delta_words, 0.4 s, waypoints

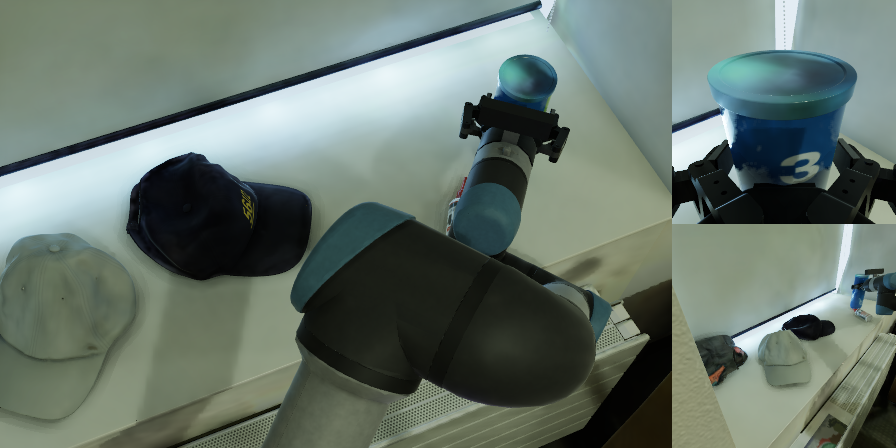R 262 969 783, 30 35 89, 95 0 -32, 85. Camera 1107, 0 85 52, 100 0 0

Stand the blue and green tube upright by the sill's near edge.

R right 0 tipaway 0 close 43
